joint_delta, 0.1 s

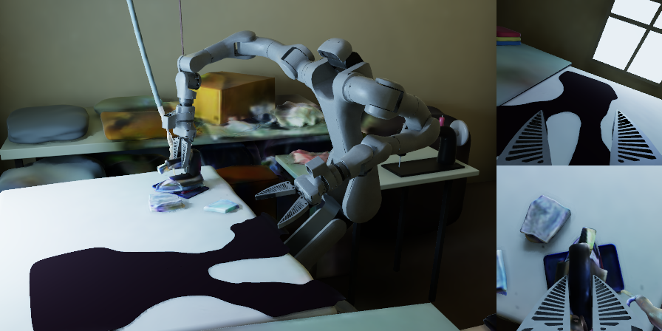R joints 71 -76 -150 -104 99 -68 -1, 309 -408 111, 15 6 -99, 35 -94 -1, 39. L joints 141 -18 -9 -168 -16 31 -12, 222 258 174, 94 0 -35, 11 -94 31, 119. Base. Camera 812 1511 820, -36 -87 -34, -92 39 0

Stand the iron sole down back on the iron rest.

R498507502505503500503461 L500500500500500500500501 B500500500
